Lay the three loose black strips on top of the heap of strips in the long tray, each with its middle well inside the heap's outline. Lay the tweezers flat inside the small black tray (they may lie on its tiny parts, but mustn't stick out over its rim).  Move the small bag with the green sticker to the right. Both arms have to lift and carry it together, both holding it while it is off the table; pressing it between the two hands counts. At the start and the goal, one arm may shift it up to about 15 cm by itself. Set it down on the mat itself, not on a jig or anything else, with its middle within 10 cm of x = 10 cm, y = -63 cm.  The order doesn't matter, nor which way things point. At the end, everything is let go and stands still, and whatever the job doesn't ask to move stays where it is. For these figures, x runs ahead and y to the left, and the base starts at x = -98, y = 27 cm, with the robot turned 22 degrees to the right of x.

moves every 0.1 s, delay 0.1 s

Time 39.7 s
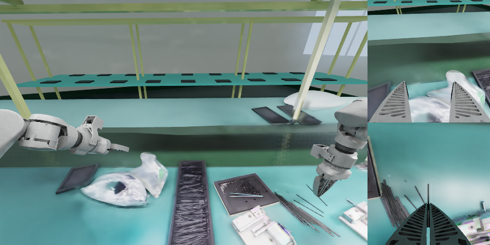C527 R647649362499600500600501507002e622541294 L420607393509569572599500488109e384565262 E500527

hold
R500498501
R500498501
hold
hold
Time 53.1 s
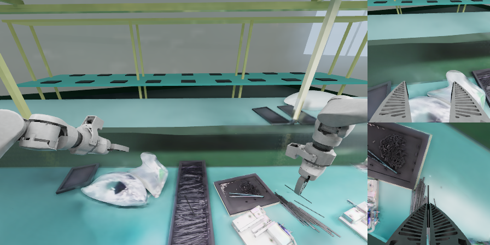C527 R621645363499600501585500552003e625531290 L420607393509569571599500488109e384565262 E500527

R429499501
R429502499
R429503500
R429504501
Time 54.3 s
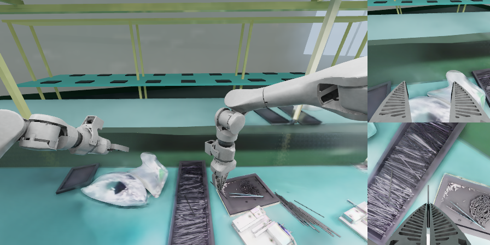C527 R534643366499600499585501552003e589528321 L420607393509569571599500488109e384565262 E500527

R430502504
R445511503
R458520501
R475528498
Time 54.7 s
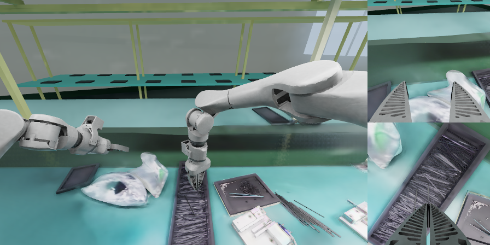C527 R511645368500600500585500553003e570532325 L420607393509569571599500488109e384565262 E500527

R484530497
R492523498
R494516497
R496508498
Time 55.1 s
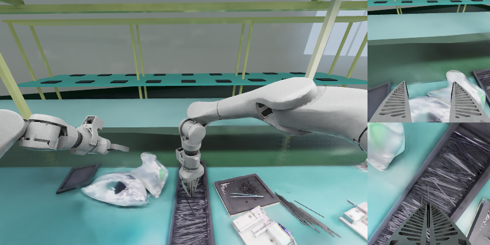C527 R507654367500600500585500553003e563539325 L420607393509569571599500488109e384565262 E500527

R497504499
R498502500
R498501499
R498501499
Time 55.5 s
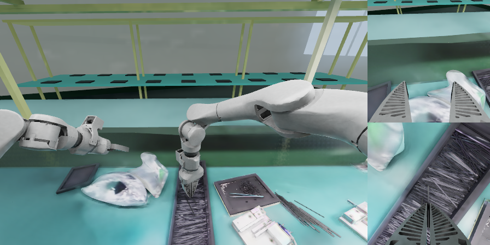C527 R506656367500600500585500553003e563540325 L420607393509569571599500488109e384565262 E500527

R498501499
R498501499
R498501499
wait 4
R500500500500500500512
R500500500500500500512
R500500500500500500507
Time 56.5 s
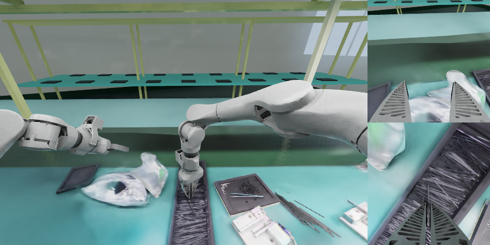C527 R506656367500600500585500553009e563540325 L420607393509569571599500488109e384565262 E500527

hold
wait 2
R500494500
R500488500
R507476501500498500500
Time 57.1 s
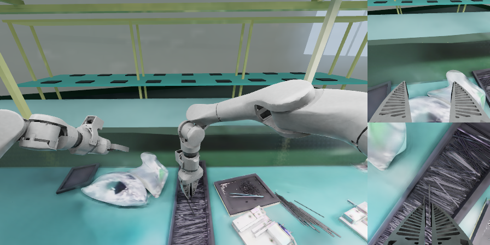C527 R506655366500600500585500553013e564539325 L420607393509569571599500488109e384565262 E500527

R515467501
R532472500501498500500
R545481499501497500500
R561490497501497500500
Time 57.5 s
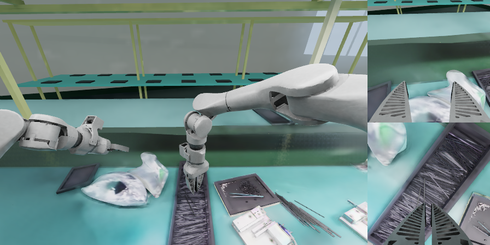C527 R513645365500600500583500556013e572532325 L420607393509569571599500488109e384565262 E500527

R570495494500498500500
R575498492499498500500
R576499492499498500500
R575499491499498500500
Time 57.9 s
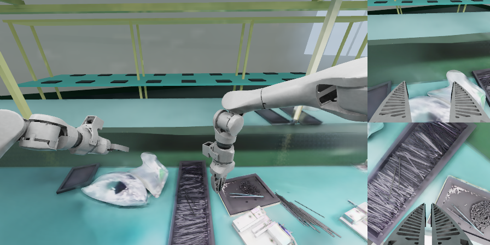C527 R541644364500600500580500560013e593529319 L420607393509569571599500488109e384565262 E500527

R574498491500498501500
R574498490500498501500
R574499489499498501500
R573499489499498500500e533495465
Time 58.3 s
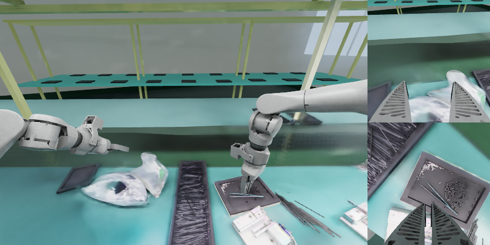C527 R570644362500600501577500564013e612530307 L420607393509569571599500488109e384565262 E500527

R573499489e529492464
R570495495501498501500
R570495495
R567497494501498501500
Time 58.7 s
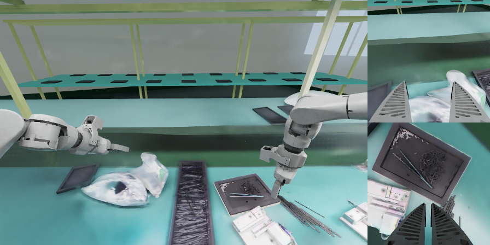C527 R601645358501600499574500567013e623529293 L420607393509569571599500488109e384565262 E500527

R567498496501498501500
R557507498
R548515499501500501500
R538525496
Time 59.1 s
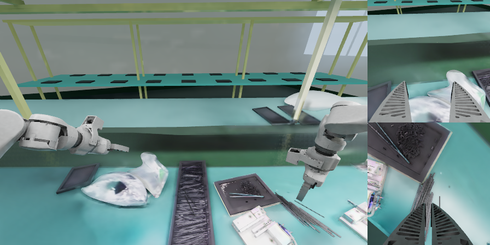C527 R625647357500600500573500569013e629530283 L420607393509569571599500488109e384565262 E500527

R532531494
R522525493
R515517494
R507508497
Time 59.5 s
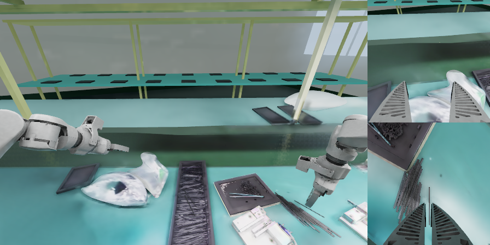C527 R636656356499600501573500569013e629534282 L420607393509569571599500488109e384565262 E500527

R503503498
hold
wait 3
R500502500
R500505500
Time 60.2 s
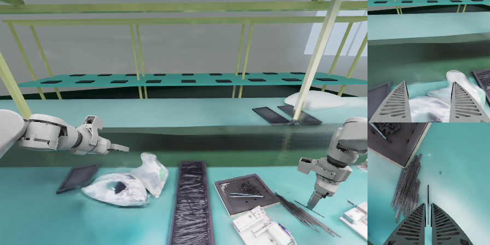C527 R637658355499600500573500569013e629535282 L420607393509569571599500488109e384565262 E500527

R500506499
R500506499
R500505500
R500505501
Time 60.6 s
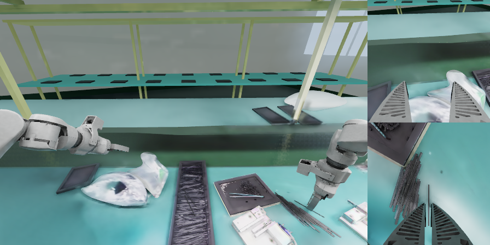C527 R637660355499600500572501569013e629535283 L420607393509569571599500488109e384565262 E500527

R500503501
R500502501
R500502501
hold
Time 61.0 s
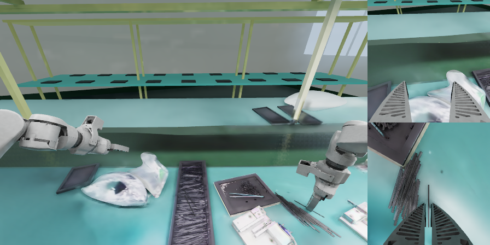C527 R637661355499600500572501569013e629536283 L420607393509569571599500488109e384565262 E500527

hold
Re500495502
Re500495502
hold
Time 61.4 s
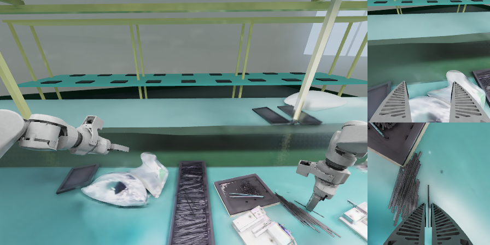C527 R637661355499600500573501569013e629535284 L420607393509569572599500488109e384565262 E500527

hold
hold
R500501500500500500493
R500501500500500500493
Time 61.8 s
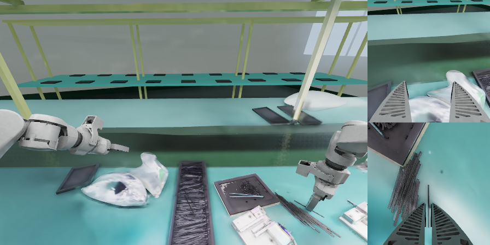C527 R637661355499600500572501569010e628535284 L420607393509569572599500488109e384565262 E500527

hold
hold
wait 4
R500497500
R500493500
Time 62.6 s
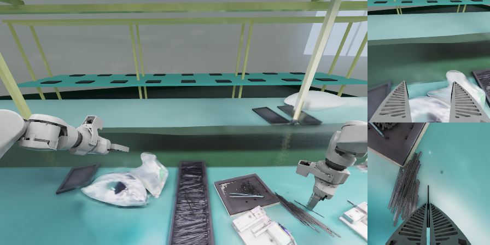C527 R637661355499600500572501569002e629535284 L420607393509569572599500488109e384565262 E500527

R498484500
R497477498
R493474499
R490475499
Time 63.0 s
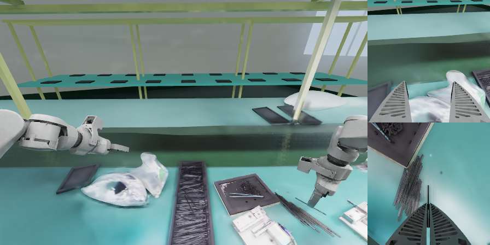C527 R636655355500600500572501569002e629532282 L420607393509569572599500488109e384565262 E500527

R492481499
R495488499
R497494499
R499498499
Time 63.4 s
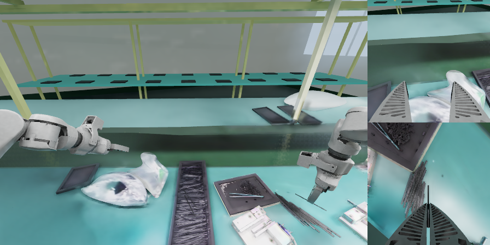C527 R634648355499600500572500569002e630530280 L420607393509569572599500488109e384565262 E500527

hold
hold
hold
hold
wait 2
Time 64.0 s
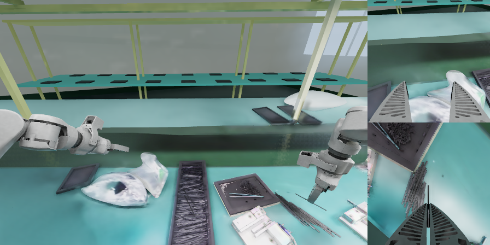C527 R633648354499600500572500569002e630529280 L420607393509569572599500488109e384565262 E500527

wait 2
R494499501
R489498502
R476495506
R466493508
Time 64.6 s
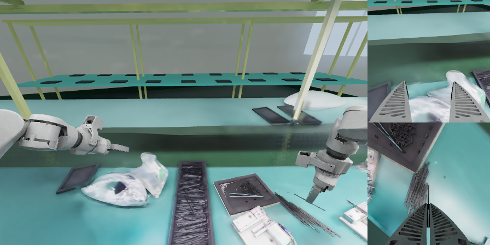C527 R630647355499600500573501569002e630529281 L420607393509569572599500488109e384565262 E500527

R452492509
R443493510
R436496510
R434500508
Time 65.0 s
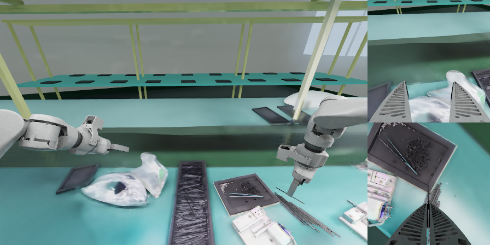C527 R609643360499600501573500568002e626527288 L420607393509569572599500488109e384565262 E500527

R434503507499500499500
R434505507
R434505507
R434505509
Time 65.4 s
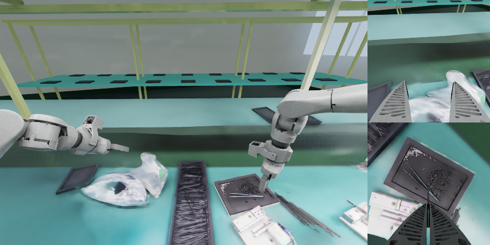C527 R582642364498600501574500567002e616528302 L420607393509569572599500488109e384565262 E500527

R433504511499500499500
R432504511e453496536
R432503512e449495533
R431500517
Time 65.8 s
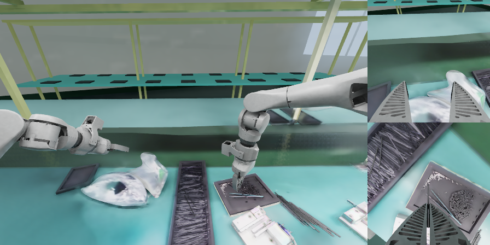C527 R555643367499600499575501567002e600528315 L420607393509569572599500488109e384565262 E500527

R429500517
R428502514500500499500
R431502512
R434503510
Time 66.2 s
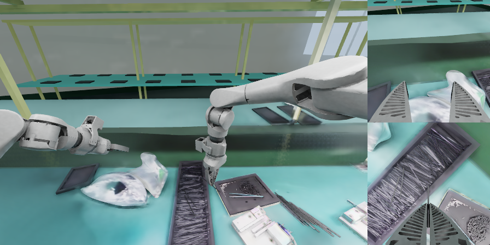C527 R527643373499600500575500566002e577530324 L420607393509569571599500488109e384565262 E500527

R447511507e443513503
R457519503e451517498
R473524503
R484528500
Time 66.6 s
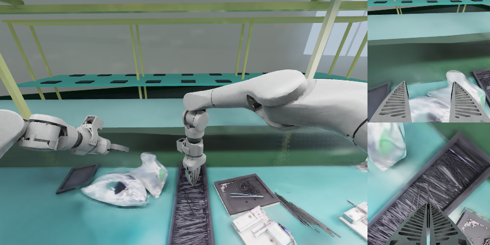C527 R509647376500600500575500566002e556535325 L420607393509569572599500488109e384565262 E500527

R494523499
R496515499
R499508501
R499504501
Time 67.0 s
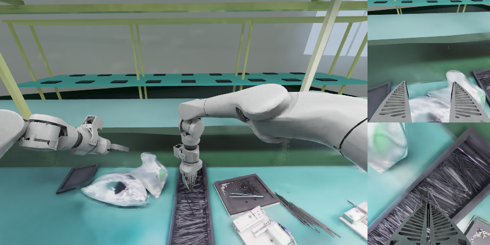C527 R506654376500600500574500567002e551541324 L420607393509569571599500488109e384565262 E500527

R499502501e502496501
Re502496501
R496498502
R496499501
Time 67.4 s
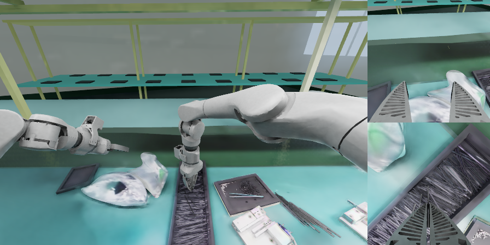C527 R506655375500600500574500567002e551541324 L420607393509569571599500488109e384565262 E500527

hold
hold
hold
hold
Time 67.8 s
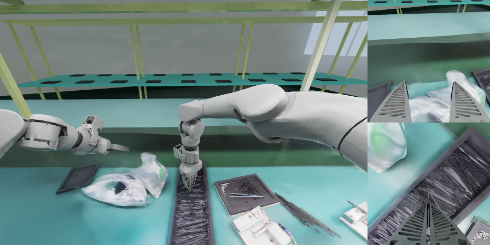C527 R506655376500600500574500567002e551541324 L420607393509569571599500488109e384565262 E500527

hold
hold
hold
R500497500501501502540 L502501501501500499500
R500495500502501504540 L504501501501499498500
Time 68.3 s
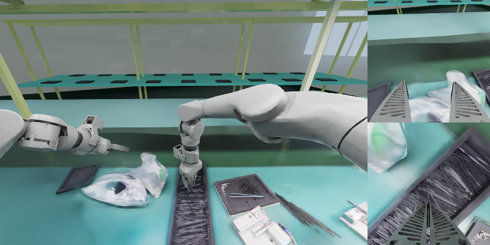C527 R506655375499600500575501567010e553540324 L420607393509569572599500488109e384565261 E500527

R501489503504501509540 L510503502502498494500e496494491
R500484503505501513540 L514505503503497491500e495494487
R499477505507502518540 L518511502503496489500
R496474506509503522540 L523512502504495486500
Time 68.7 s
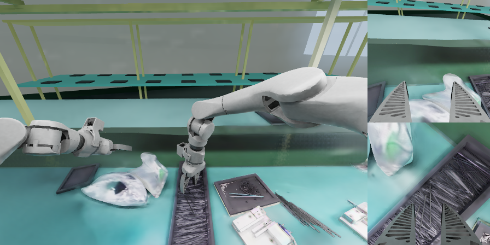C527 R504651375485599505574508567072e570533324 L423608395512566575599492491109e384566258 E500527

R493475509510503524540 L529512504505493483500
R489477509510503525527 L532515504505492481500
R483481509510503525511 L534515505505491482500
R480486508509502525500 L536516505504490484500
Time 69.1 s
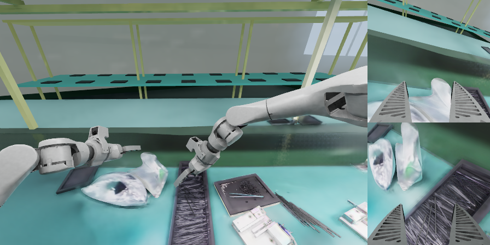C527 R499641378454587518571524567118e597532317 L434613397518556581595470499109e390579253 E500527

R476491508509502524500 L537516506501487490500
R475494509508503523500 L536514507499484496500
R478497507507502520500 L532505508499486498500
R483499505506501516500 L527500509500489498500
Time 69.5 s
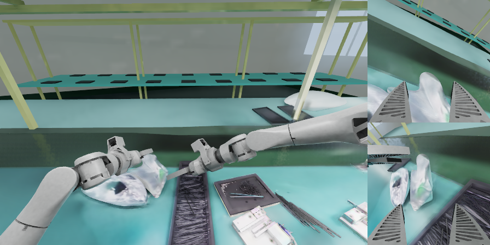C527 R489636382429564529562537569118e609543308 L448622399508555583591461517109e402593255 E500527

R489501504503501511500 L517498507501492498500
R494502502502501507500e501518493 L511498505501495498500
R497501501501501503500e501511495 L504498503
R500503499 L501498502e507504502
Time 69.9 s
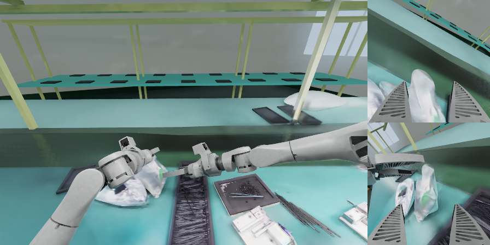C527 R484635384421551533557543571118e610551305 L454622401501555584588460525109e410598260 E500527

R501502499 L499498501e505503501
R501502499
R501502499
R501502500
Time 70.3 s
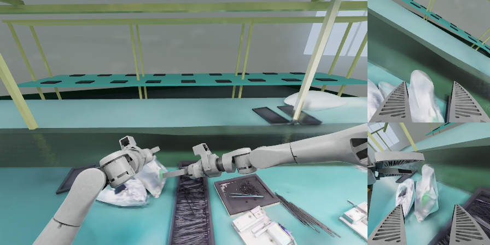C527 R484636384421551533557543570118e610553305 L454621401501554584588459526109e412599260 E500527

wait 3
R497503502 L499503502
R493505503 L499506503
R482511505 L500514505499501500500
R474515508500501500500 L501520507
R470517509 L500523509500501500500e508505498
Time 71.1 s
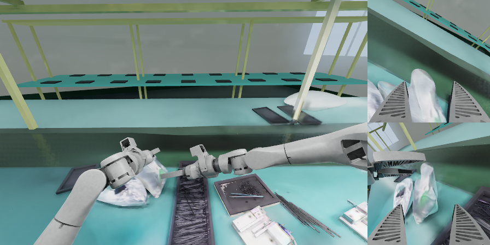C527 R481639386421552533557542570118e606555307 L454625403501555584588460525109e412600260 E500527

R470517508 L500523511e510507498
R472517509 L502525508
R474516509 L502523508
R479511506e481516503 L501515507
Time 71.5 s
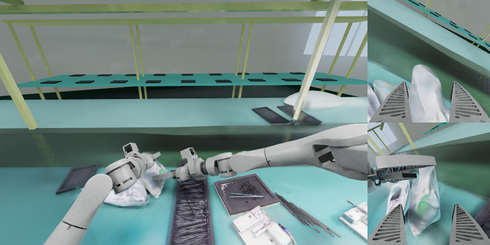C527 R470646390422552534558542570118e597561311 L454634406502555584589460524109e414601260 E500527

R484507503e487513501 L501509505
R493508498 L501502504e506503500
R496503497 L501500503e505503499
R497499499
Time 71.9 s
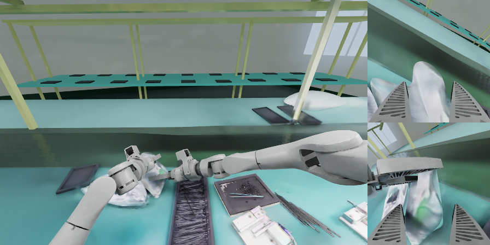C527 R466649391422552534558542569118e591565312 L454637408501555584588460525109e415602260 E500527

R498499499
R498499499
R498499499
hold
hold
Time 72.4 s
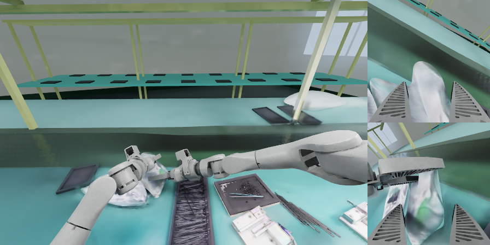C527 R465648391421552534558543570118e591565312 L454638408502555584588460525109e416602260 E500527

hold
hold
R500500500500501500460 L500499500500501500495
R500500500500501500460 L500499500500501500495
R501500500500501500460 L500499500500500500495
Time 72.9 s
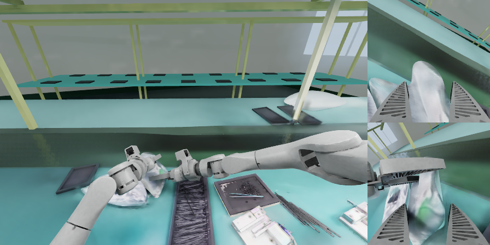C527 R465648391421552534558543570094e591565312 L454638408502555584588460524105e416602260 E500527

R501500501500501500460 L500499500500500500495
R500500501500501500460 L500499500500500500495
R500500501500500500460 L500499500500500500495e506504498
L500500500500500500495e507505498
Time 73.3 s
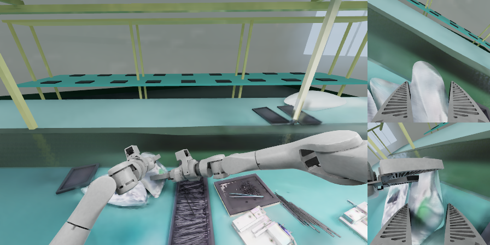C527 R465648391422552534558543569087e591565312 L454637408502555584588460524097e416602260 E500527

R500499500 L502501499500500499495
L500501499500500500495
L499500500500500500495
R500497499 L499497500500500500495
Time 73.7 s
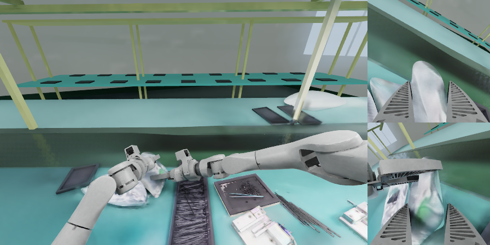C527 R465648391422552534558543569087e591565312 L454637408502555584588460524089e417603260 E500527

R500494499 L500494500500500500495
R500485500 L501485500500500500495e510504502
R501477501 L501477501500500500495e512505504
R501473502 L503473501500500500495
